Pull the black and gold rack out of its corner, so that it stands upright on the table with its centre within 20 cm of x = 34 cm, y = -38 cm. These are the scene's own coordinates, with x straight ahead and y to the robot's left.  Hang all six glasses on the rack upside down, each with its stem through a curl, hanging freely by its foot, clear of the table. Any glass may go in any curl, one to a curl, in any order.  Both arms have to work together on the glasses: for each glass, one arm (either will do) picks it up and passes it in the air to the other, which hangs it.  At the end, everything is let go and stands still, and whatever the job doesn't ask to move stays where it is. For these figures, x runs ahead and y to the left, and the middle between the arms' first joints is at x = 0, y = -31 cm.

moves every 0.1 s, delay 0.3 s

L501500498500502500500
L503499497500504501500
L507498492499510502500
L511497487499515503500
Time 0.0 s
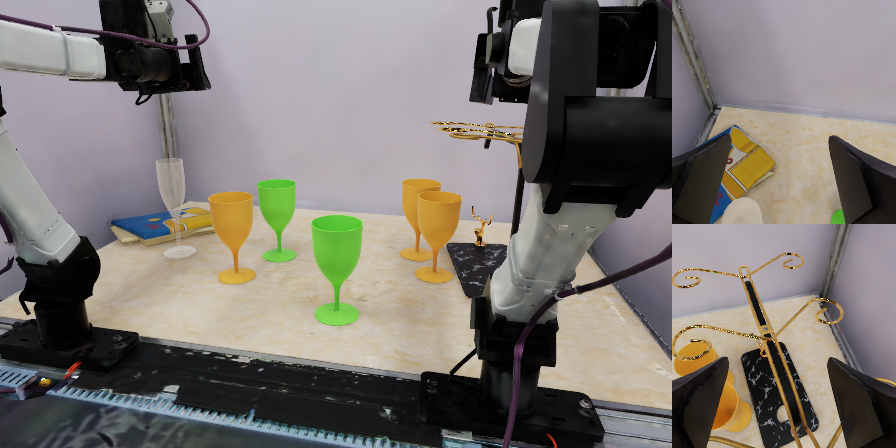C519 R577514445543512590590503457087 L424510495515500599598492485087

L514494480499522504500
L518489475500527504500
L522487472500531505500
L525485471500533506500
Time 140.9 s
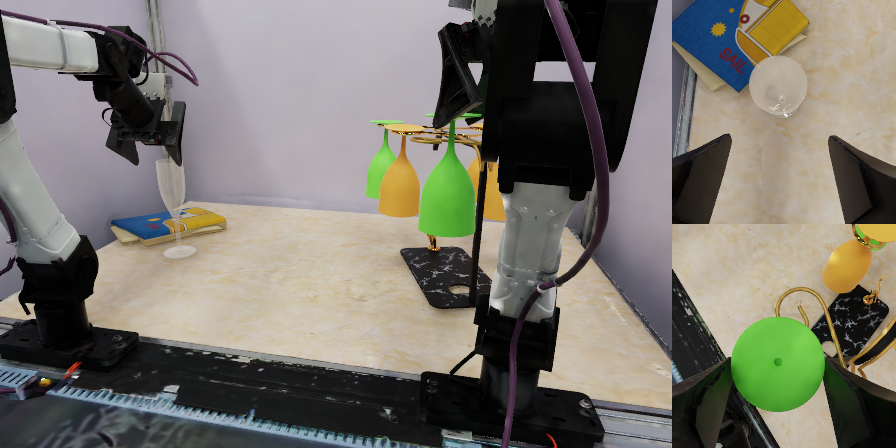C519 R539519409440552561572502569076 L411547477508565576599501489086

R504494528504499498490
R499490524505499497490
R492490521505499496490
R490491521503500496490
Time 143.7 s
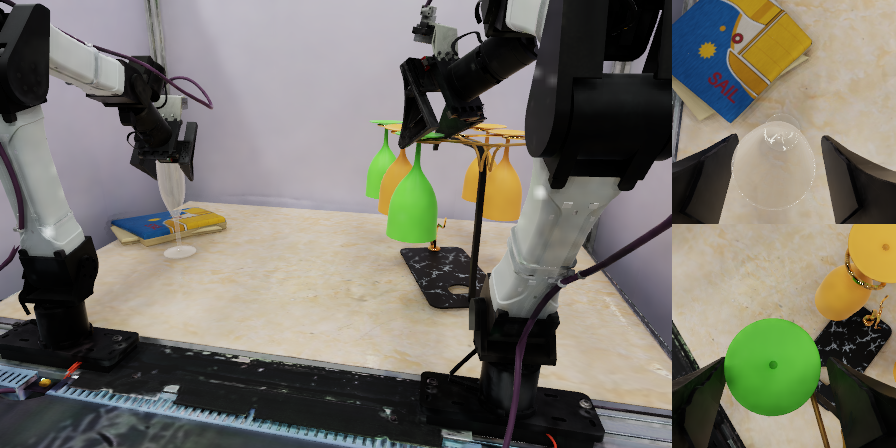C519 R531528427441552561572502569086 L413559492508565576599501489074

L499500500500500500482
L500500500500501500482
L500500500500501500482
L500500500500501500491
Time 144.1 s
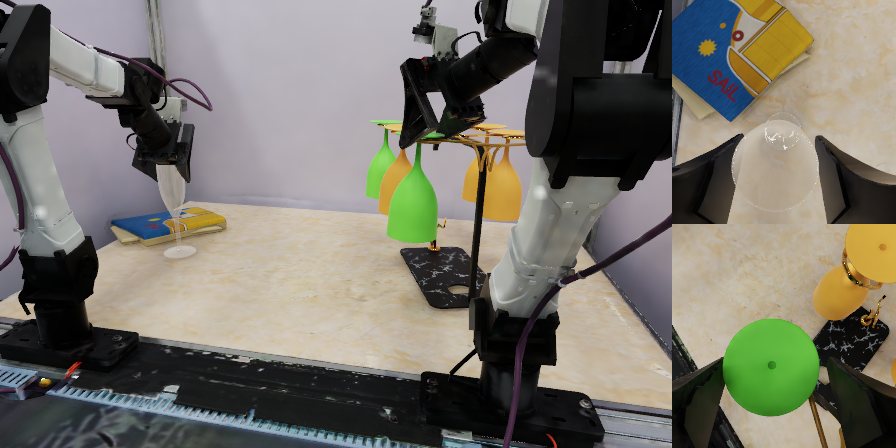C519 R532528427441553561573502569086 L413559491508565576599501490059

L500500500500500500491
R500493499 L501500500500500500491
R501487498
R503472497
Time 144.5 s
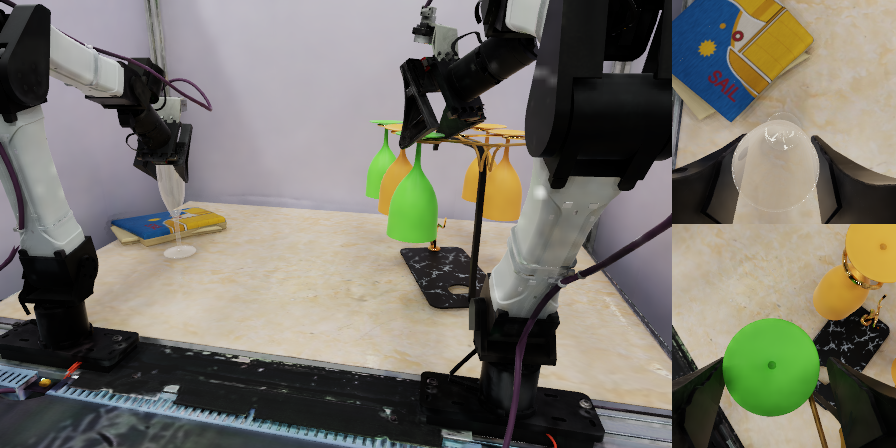C519 R532528427441553561573502569086 L413559492508565576599501489055

R504457496500500501500
R504459495
R501463502497502506500 L501495499
R499469509493504511500 L501489499
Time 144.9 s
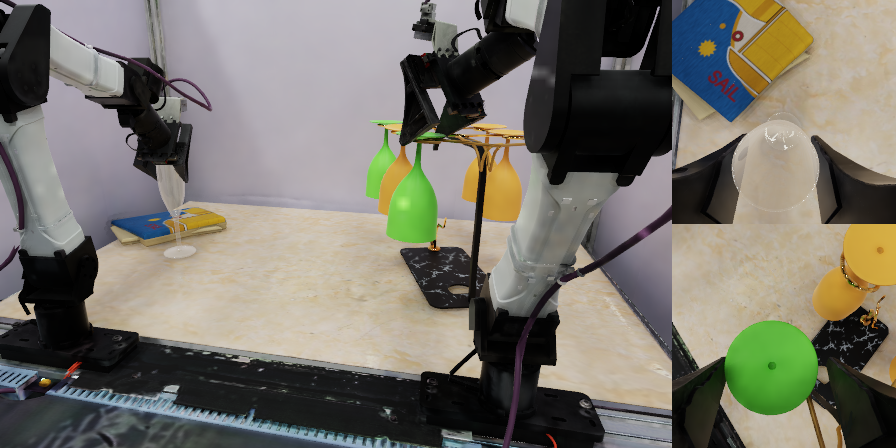C519 R532525428441553561572501569086 L413559492508565576599501489055

R498471513493505513500 L501487499
R497465521491507518500 L507475496500500496490
R495460524490509522500 L513464493500499492490
R495459526490510525500 L523455489501499484490
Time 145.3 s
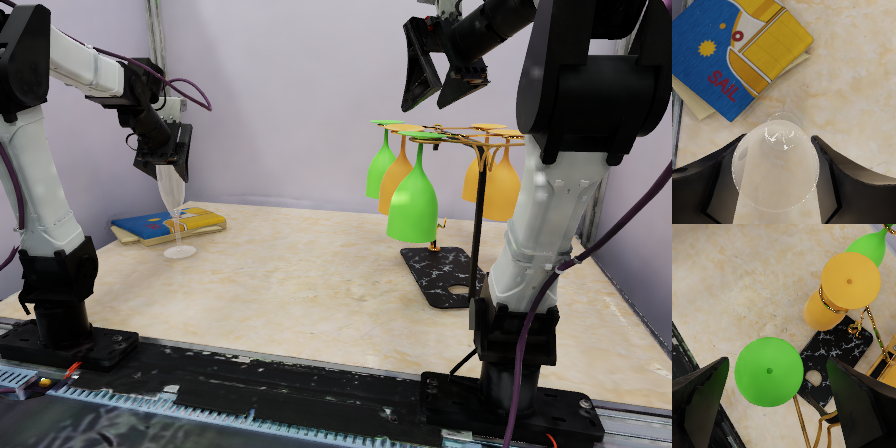C519 R532515430441551562573501569086 L413559492508565576599501489055

R494467523489511527500 L532452485502498478490
R496478512491509522500 L530461485501499480490
R496477510493509522500 L534461482501499478490
R497475512495509523500 L535460483500498476490
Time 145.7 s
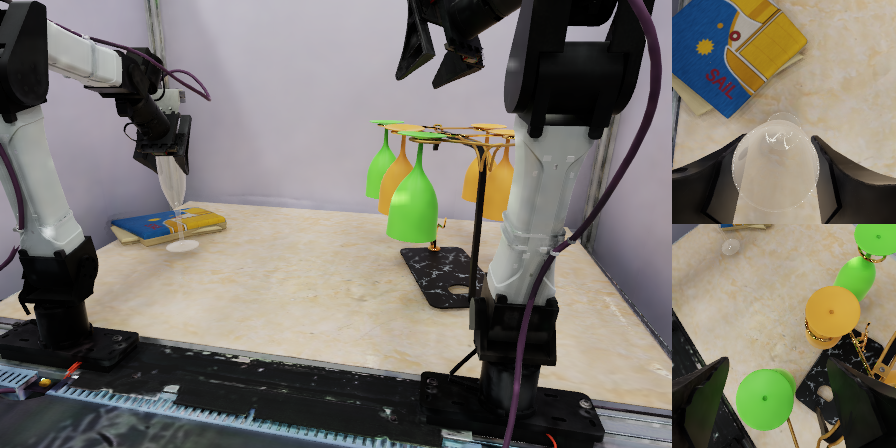C519 R532505441437545563576519562086 L414554490511566575599495490055

R499478511497508519500 L531465485500498479490
R499483512495509521500 L534459484501498476490
R499486512494509522500 L535456483502498474490
R500487509495508519500 L530461485502499478490
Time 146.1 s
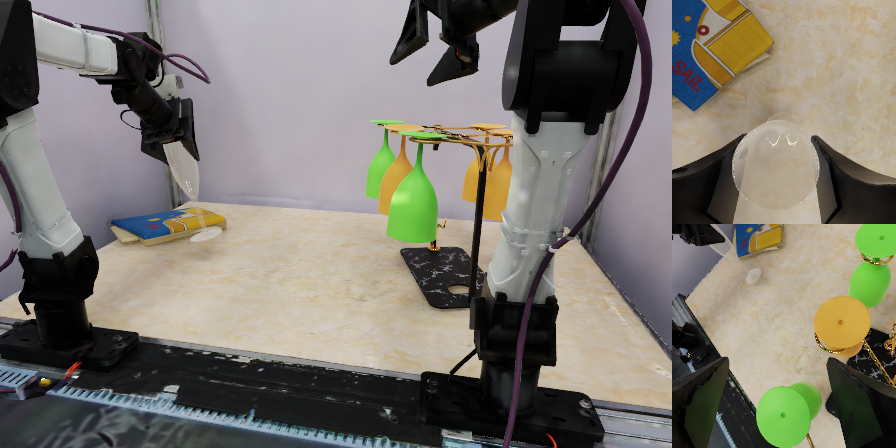C519 R530502445435539566576538553086 L422547486521564574597477492055

R501483507496509520500 L533457483502499476490
R500479506497509521500 L535456483502499474490
R500481502499507518500 L529462486501499479490
R500480503498509519500 L532458485502499476490
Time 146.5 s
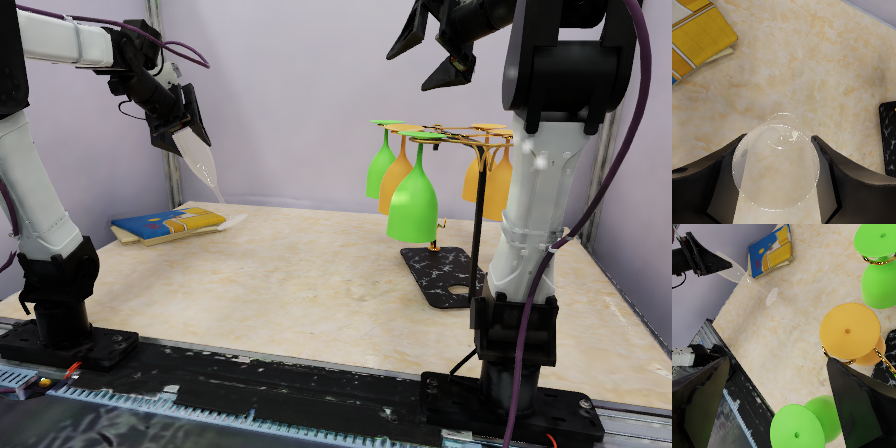C519 R530502450434533568572555542086 L430540482531559574591459494055

R501479505498510521500 L533455485502498474490
R502479503499508517500 L528459488503499478490
R502479505499509518500 L531456486504499475490
R503478507498511520500 L532455486503498473490
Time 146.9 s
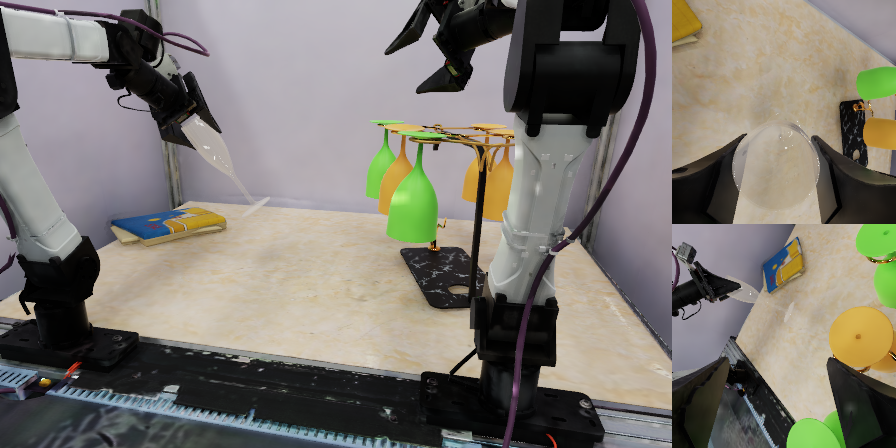C519 R529502452435527571564569533086 L437535478540554574582443497055

R503482505499510516500 L527463488503498478490
R503481506498511518500 L530462486502499476490
R503478508498512520500 L531462486502498474490
R503480505499510516500 L525468489501498478490
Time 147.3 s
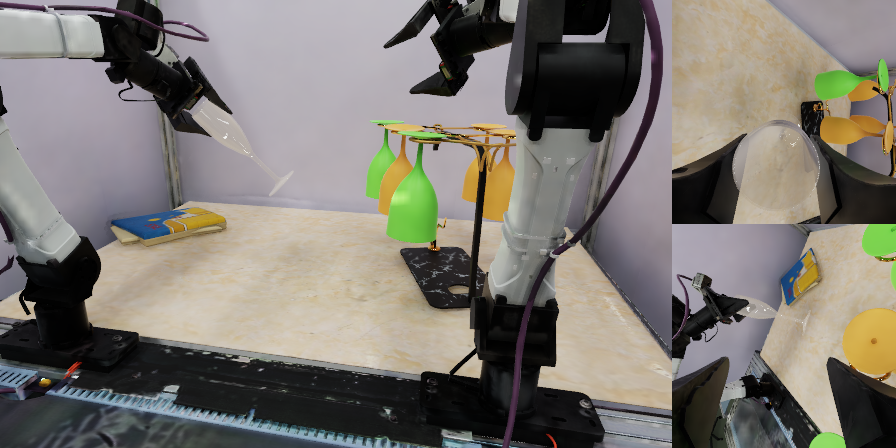C519 R529502454436520574554581525086 L445526474548545575570428498055

R503480506498511518500 L527464488502497476490
R501479507498511519500 L526459489502495474490
R500481505499509516500 L522464491502496478490
R500481506499510518500 L523460489502496476490
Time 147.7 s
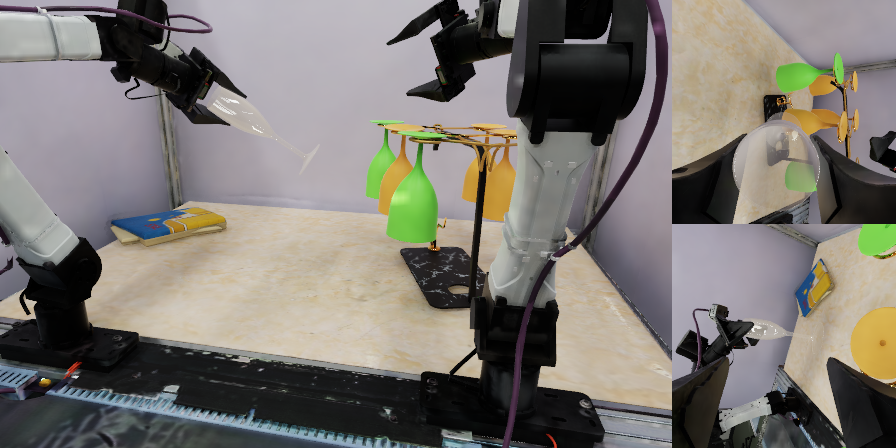C519 R529501457440515579542589515086 L453520470556536574555417499055

R501479507499511519500 L522458491502494475490
R502481505499510516500 L520463491503494478490
R502480504499510516500 L520462490503495478490
R503479504500509514500 L514463494503494479490
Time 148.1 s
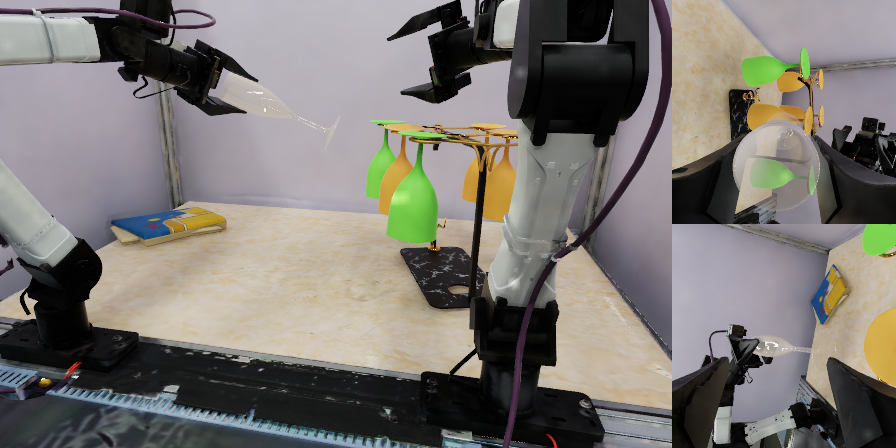C519 R529501460444511582529595507086 L461514466561527574539408501055

R503481503500509514500 L512463495503494479490
R503482503501508512500 L511465495502494481490
R504482501502507510500 L506469497502495484490
R504482500503506508500 L504471497503495486490
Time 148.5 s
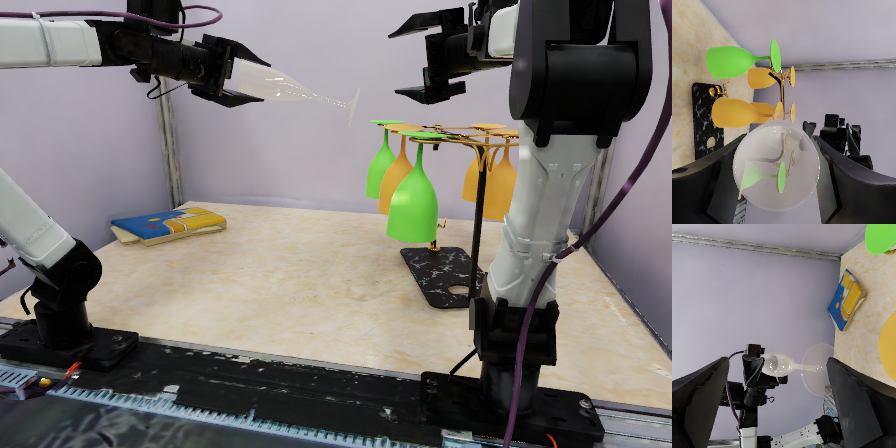C519 R528501462449508586516599500086 L468508462564518575525403502055

R503482499503505507500 L503474498503495488490
R502483498503505506500 L504475497503496488490
R502483498503505506500 L504477497502497489490
R502484498503505506500 L503478498502497489490
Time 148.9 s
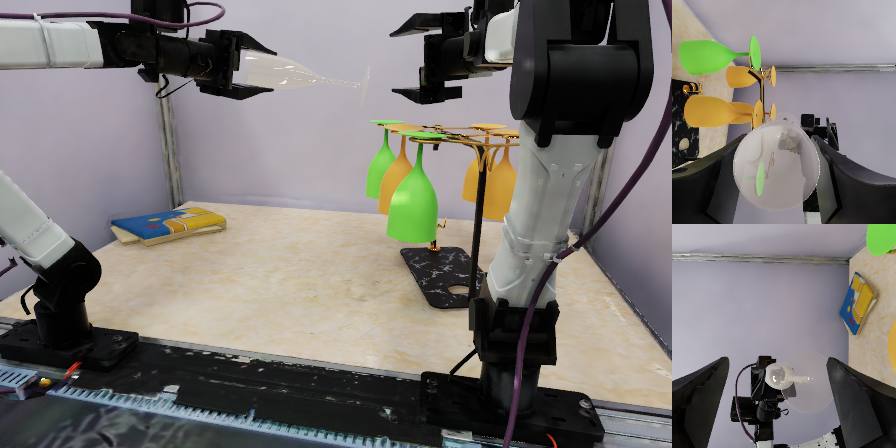C519 R529500464453507588508600497086 L471504461564511576515401502055

R503484498503505506500 L504479497502497489490
R503484497503504505500 L503481498502497491490
R503483496504503504500 L502484499502497492490
R503483495504503502500 L499486501502497494490
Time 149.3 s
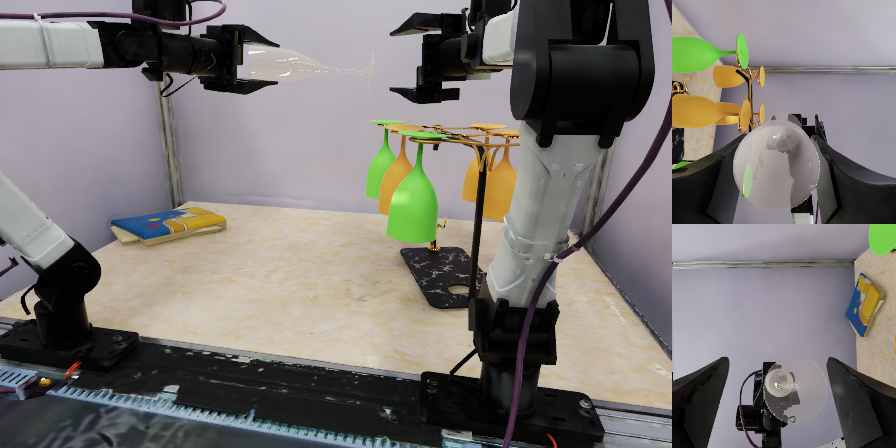C519 R528500465454506589504600495086 L473502460563508577510400502055

R503484495504502502500 L499487501501497494490
R503484495504502501500 L500488500501498495490
R502485495504502501500 L500488500501498495490
R502489497503502501500 L500489500501499496490
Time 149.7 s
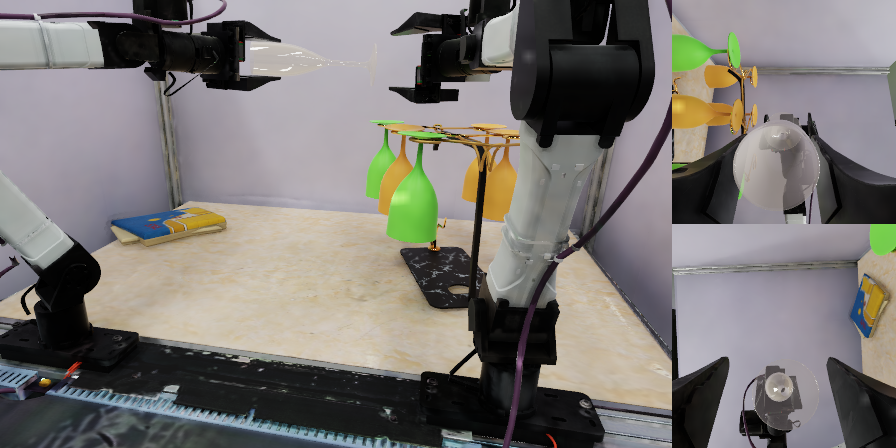C519 R528500465456505590500600494086 L474500459563505578506400502055

R502493499 L499491500501499497490
R501498500 L499493500
R500500501 L499494499
L500495499
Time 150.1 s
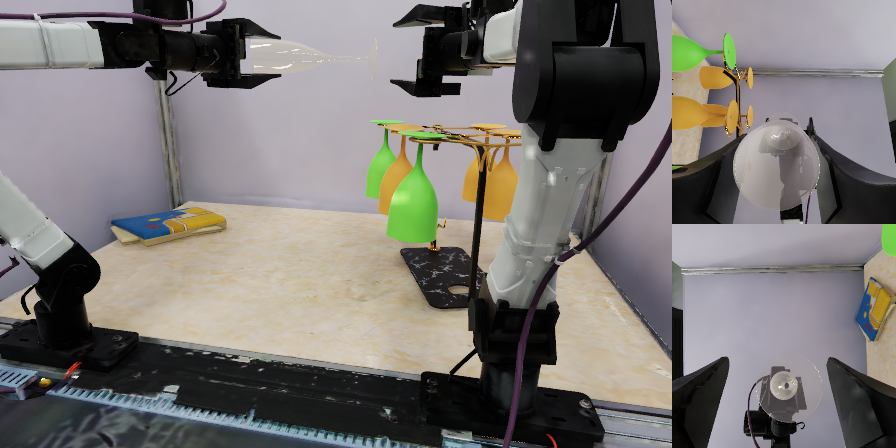C519 R529496464457502590499600498086 L474498459562503578503400502055

L500495499
L500496499
L500496499
L500496499
L500497499
hold
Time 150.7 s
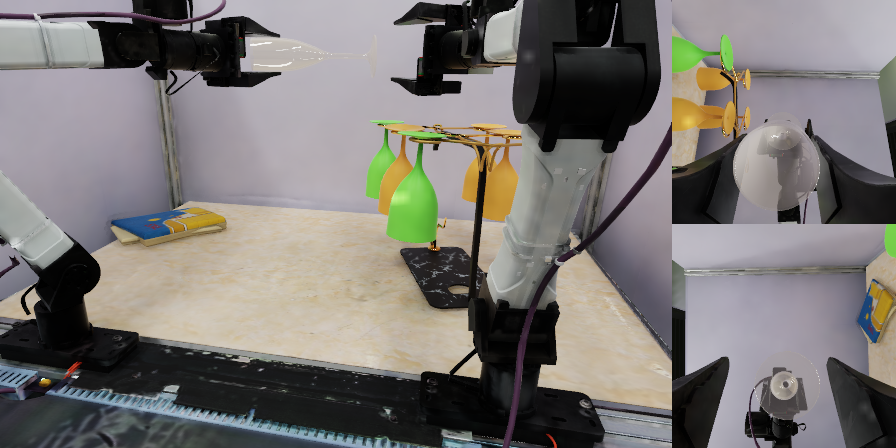C519 R529496464458501591499600498086 L474498460561502579502400502055

hold
L500502500
L500502500
L500502500
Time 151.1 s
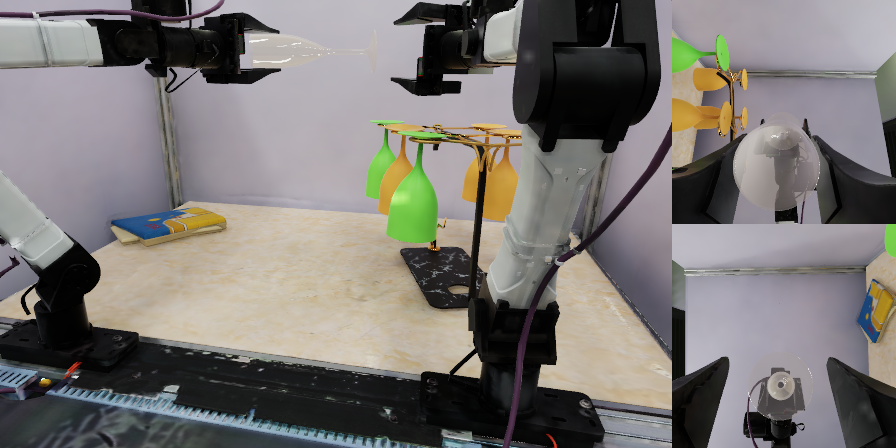C519 R529496464458501591499600498086 L474496460561501579501400501055

L500502500
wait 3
R496501500500498500500 L500502500
R492502499 L500502500
R484502496500495500500 L500502500
R477502494500493500500
R475502493500493500500
R477502494500493500500
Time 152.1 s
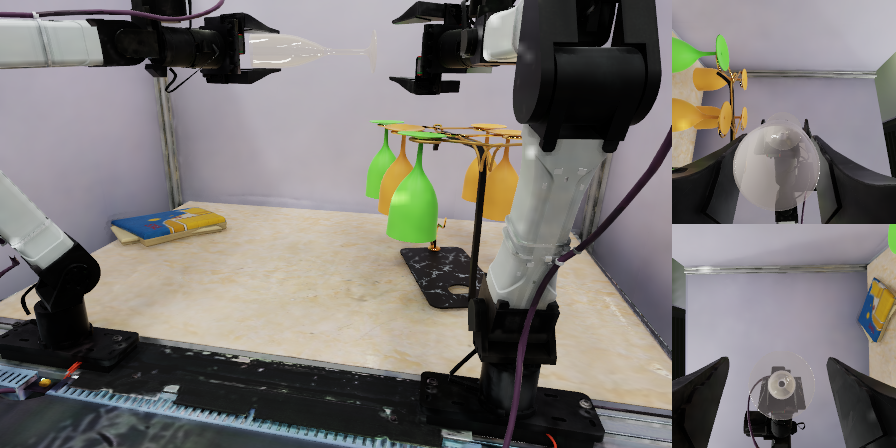C519 R528496463457501590499600498086 L474496460561501579501400501055

R482502495500495499500
R490503497500497499500
R492502498500498499500
R493503498500498499500
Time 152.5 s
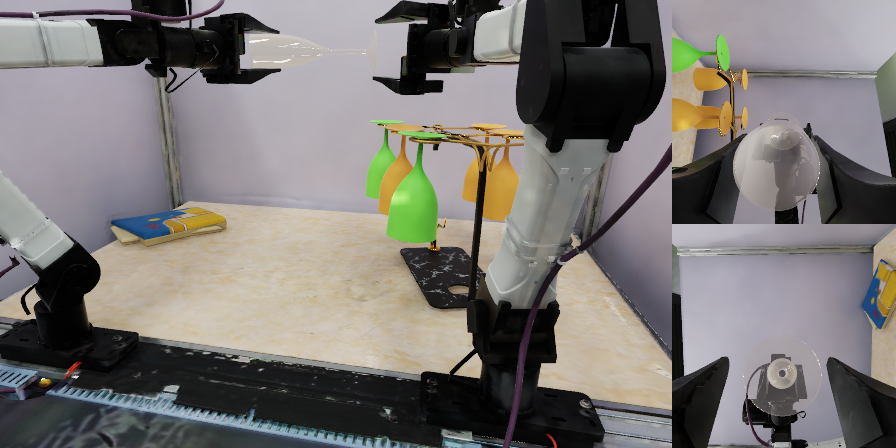C519 R520496461450501587499600498086 L474496460561502579501400501055

R493503499
R496503496
R500503494
R502503494
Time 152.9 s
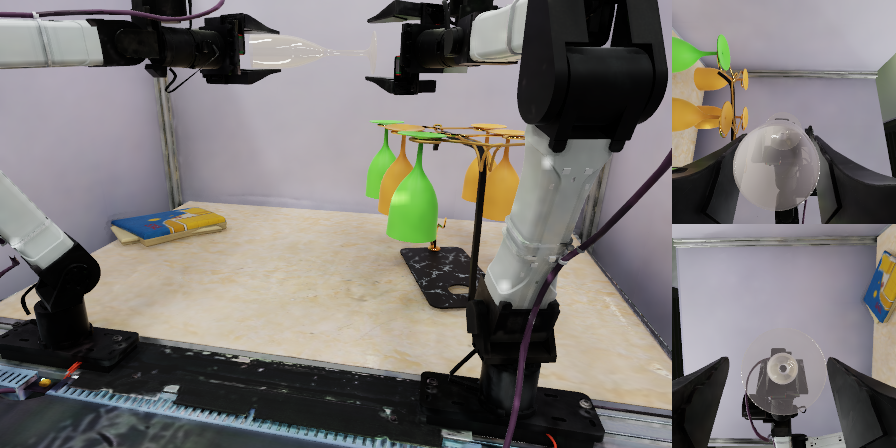C519 R517495460447501585499600498086 L474497460561502579502400501055

R502503494
R502503495
R501503497500500499491
R500503498500500499491
R501503499500500499482
R501502499500500500482
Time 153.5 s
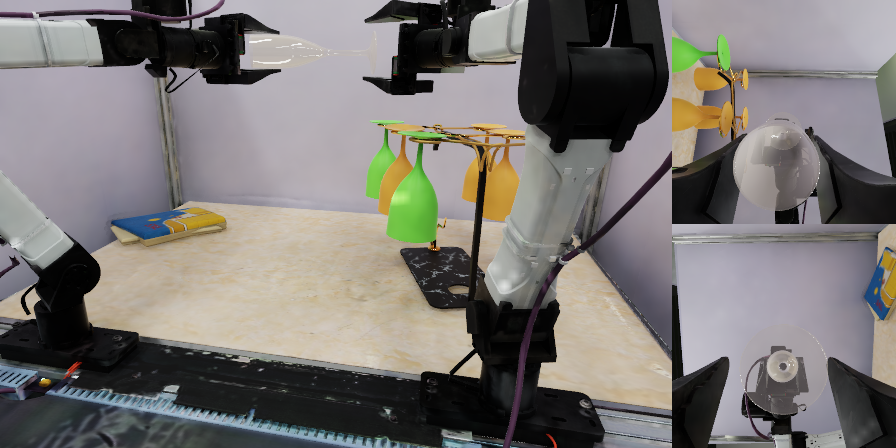C519 R516496460447501585499600498086 L474497459561502579502400501055

R501501499501500500482
R501500499501500500482 L500502500
R501500499501500500491 L500502500
R501500499501500500491
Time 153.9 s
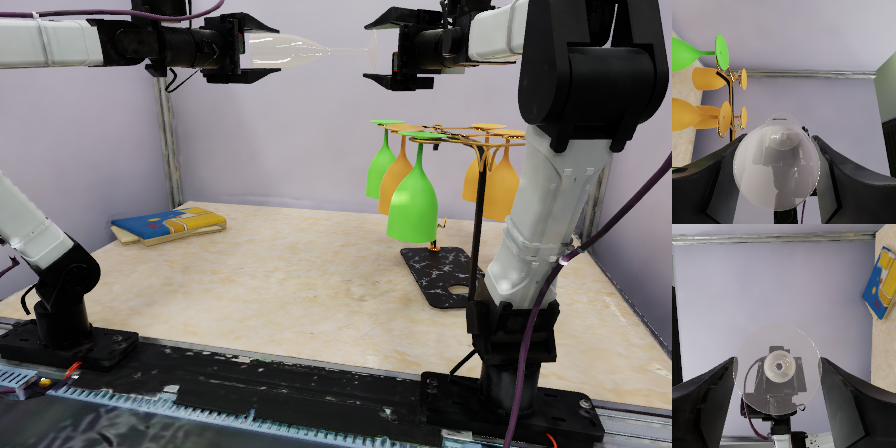C519 R516496460447502585499600497071 L474496459562501579501400501055

R501500499501500500491 L500502500
hold
hold
hold
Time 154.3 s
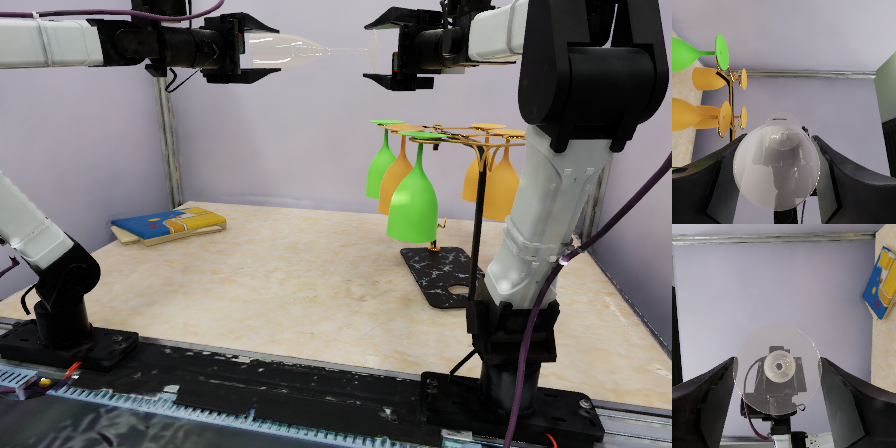C519 R516496460447502585499600497071 L474496459562501579501400501055

hold
hold
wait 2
L500501500500500500524
L500501500500500500524
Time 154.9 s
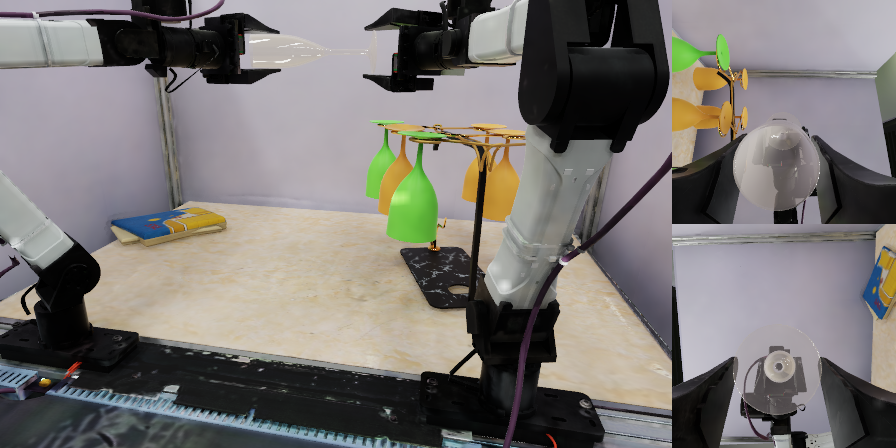C519 R516497460447502585499600497071 L474496459562502579501400501055

L500501501500500500521
hold
hold
hold
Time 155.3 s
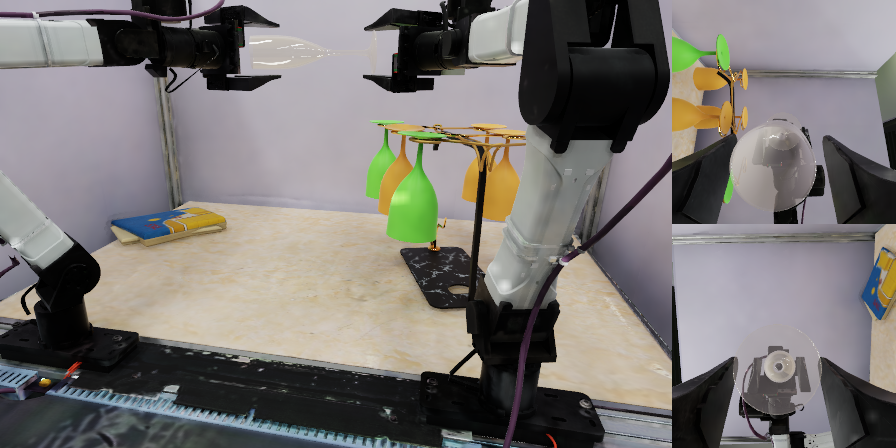C519 R516497460447502585500600498071 L474496459562502579501400501077

hold
R506499500 L494501501500500500509
R513499500 L488501500500500500509
R526496496500502497490 L475501497500500500507
R538492492500504494490 L463501494
R534492490500504493490 L467502493
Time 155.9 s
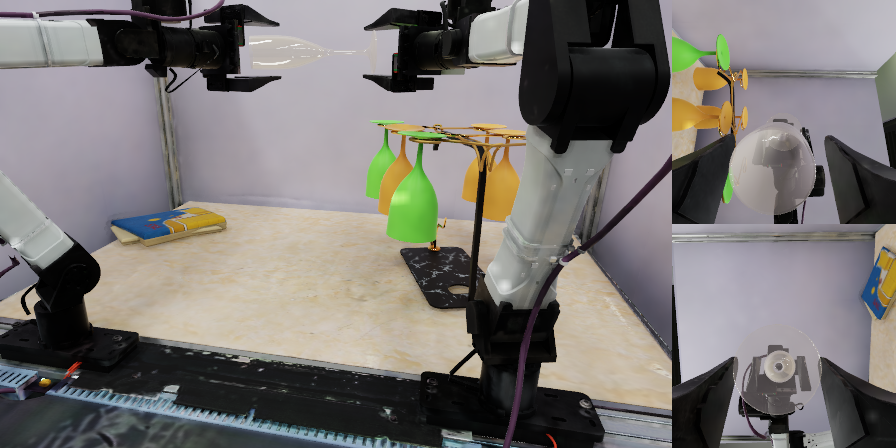C519 R516497459446502584500600498071 L474496459562501579501400501083

R532487484500504489490 L469504485499503501500
R531484480500505486490 L474509478498505502500
R533485478500506484490 L472514476496504503500
R537486476499508483490 L474511476497504502500
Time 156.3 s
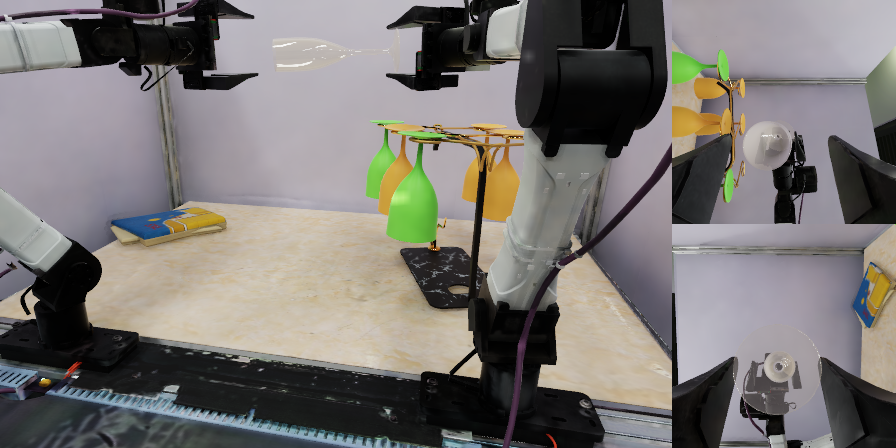C519 R527495458451503587504600499071 L462494459559498581499400498086

R537490475498508482490 L478509478497504502500
R534494478496507483490 L484512482496504502500
R535496478496507483490 L493514489495504503500
R535497478495507482490 L500516495495504503500
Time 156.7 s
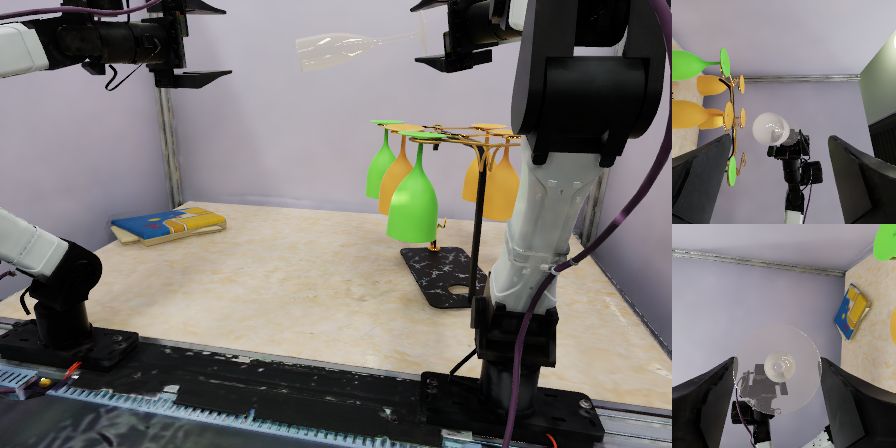C519 R537488452458506591518598502071 L452492452559496581498400496086

R533498479495506484490 L504514498495504502500
R533496478496507483490 L503511500496503502500
R534498479495507483490 L502508500497502501500
R532502482494506485490 L501507501497501501500
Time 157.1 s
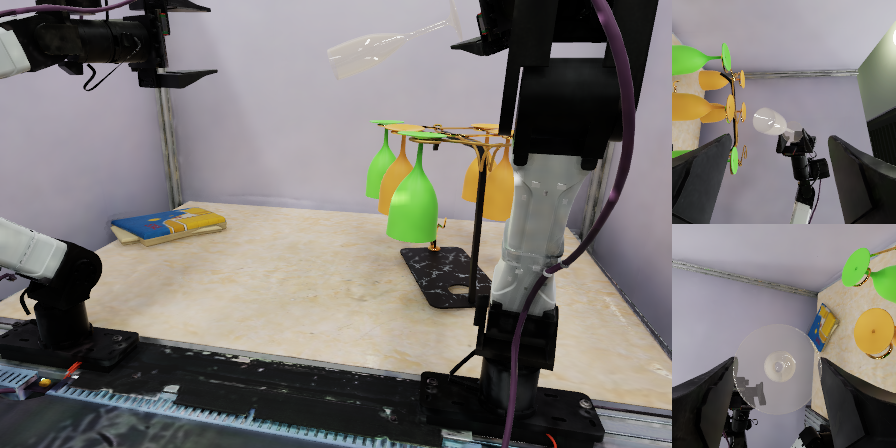C519 R549483446469511595535594500071 L448493448560497580499400497086

R535501483494507485490 L501506501
R536503483494507485490 L501505502
R533503485494506487490 L500504502
R534501484495506486490 L500503502
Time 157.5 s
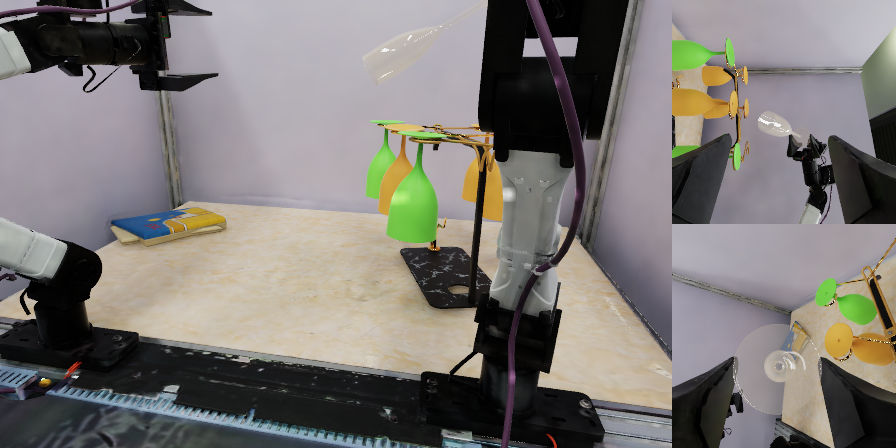C519 R560478438481514597552585498071 L449494448562499579500400498086

R534499483495506486490
R532500484495505487490
R535499483496506487490
R535500482496506487490
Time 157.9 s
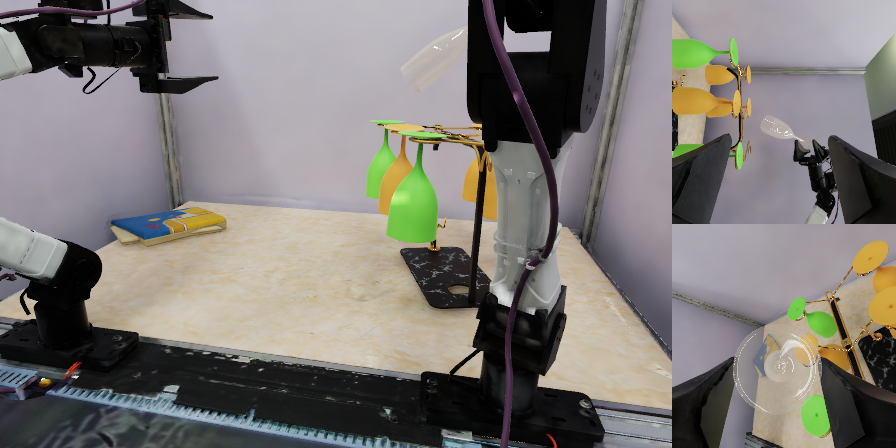C519 R570474433494516599565576492071 L449496448562500579501400500086

R533500483496505488490
R534498483496506487490
R535498483496505487490
R533499483496505488490
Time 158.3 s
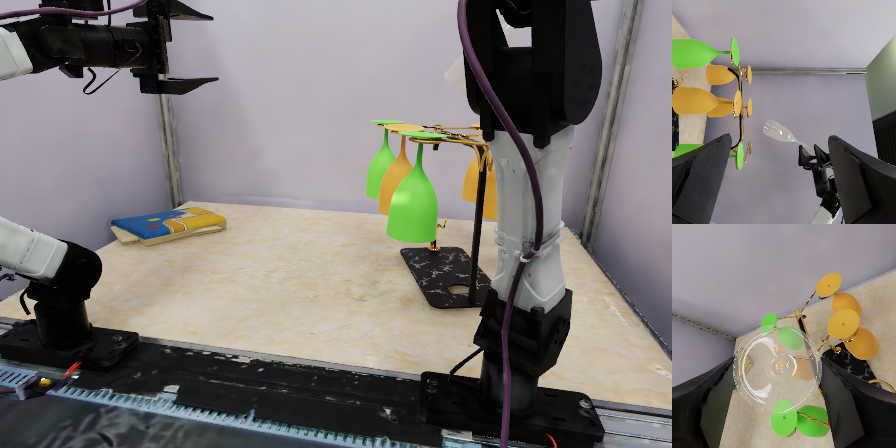C519 R582471426507516598576564485071 L449496448562500579501400500086

R536501482496506488490
R537504481495506487490
R532505483495505489490
R534511482493507488490
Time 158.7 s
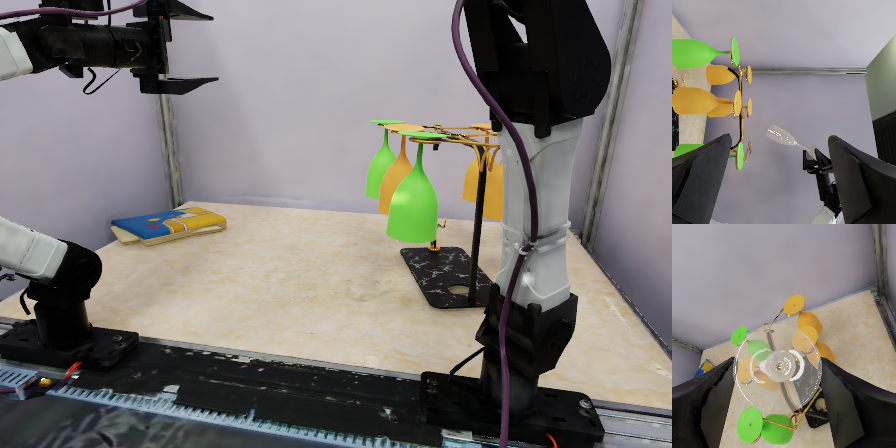C519 R591467421517514597583551478071 L449496448562500579501400500086

R535518481491508487490
R528518485492506491490
R525531486489507492490
R520539487486508491490
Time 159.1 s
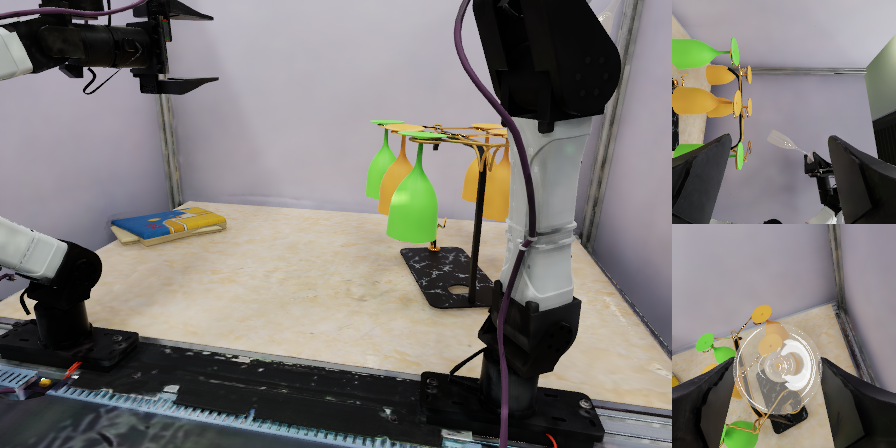C519 R602466414529514595588535468071 L449496448562500579501400500086

R517539488486509492490
R511539489485509492490
R506539492484508492490
R503547494483508494490
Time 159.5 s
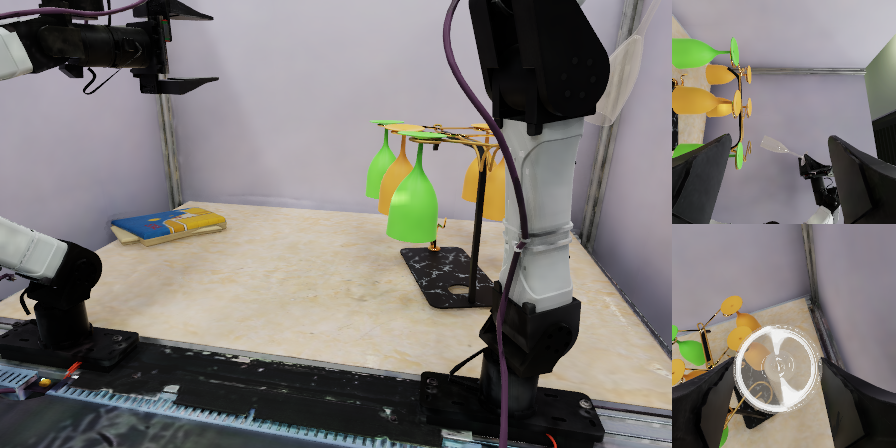C519 R608474410536520591588525460071 L449496448562500579500400500086

R503537496486507496490
R502537496487507496490
R500537497486508497490
R496547498485508498490
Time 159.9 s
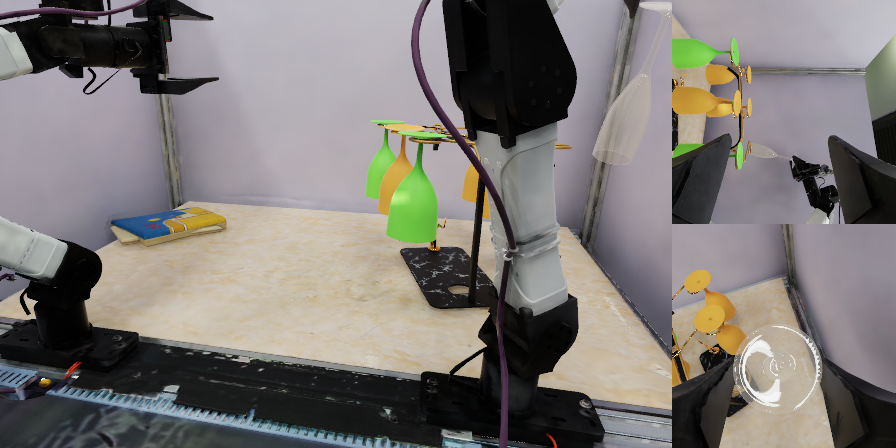C519 R607486408542530585587513452071 L449496448562500579500400500086

R497537497487507499490
R496535496488508498490
R493533496489508498490
R486542499489507500490
